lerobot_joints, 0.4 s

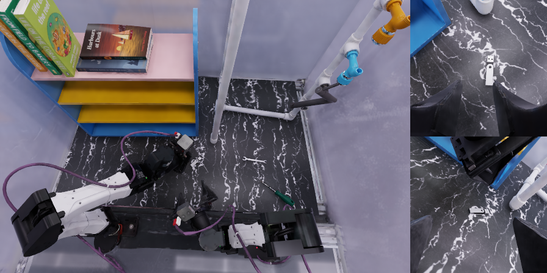R joints 98 91 21 70 71 -27, 126 -2 138, 89 46 0, 41 -80 44, 96. L joints -50 76 40 4 -9 -5, 264 31 119, 67 -54 -51, -63 -77 -1, 39. Camera -28 -41 903, 44 0 -90, 4 -100 2
{"right_j1.pos": 98.1, "right_j2.pos": 91.0, "right_j3.pos": 21.1, "right_j4.pos": 70.3, "right_j5.pos": 70.7, "right_j6.pos": -26.8, "right_grip.pos": 97, "left_j1.pos": -49.7, "left_j2.pos": 76.1, "left_j3.pos": 40.1, "left_j4.pos": 4.5, "left_j5.pos": -9.4, "left_j6.pos": -4.8, "left_grip.pos": 39}

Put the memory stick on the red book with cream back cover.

{"right_j1.pos": 98.1, "right_j2.pos": 91.0, "right_j3.pos": 21.1, "right_j4.pos": 70.3, "right_j5.pos": 70.7, "right_j6.pos": -26.8, "right_grip.pos": 97, "left_j1.pos": -51.5, "left_j2.pos": 80.2, "left_j3.pos": 37.8, "left_j4.pos": 10.7, "left_j5.pos": -8.5, "left_j6.pos": -5.4, "left_grip.pos": 39}
